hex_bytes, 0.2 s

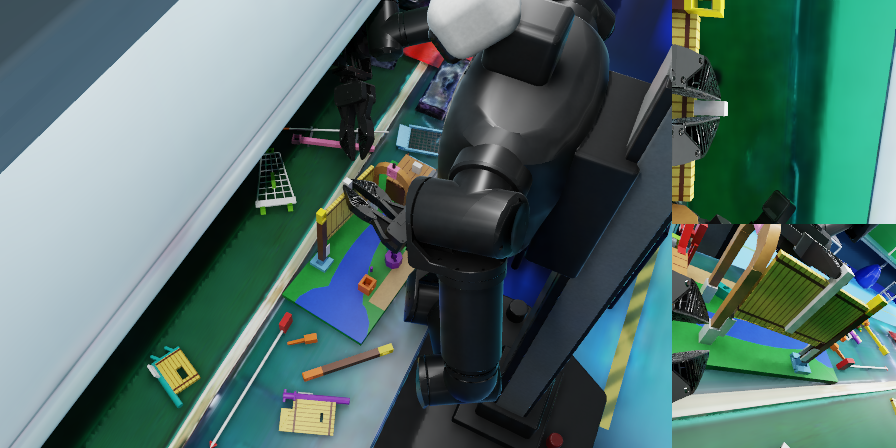R 49 1154 972, 4 50 -86, -78 56 29, 22. L 29 1069 817, -75 -22 62, 64 0 77, 13. Camera 1265, 0 83 56, 100 0 0

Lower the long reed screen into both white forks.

800800800800800800C317E88027F1800800800FF1
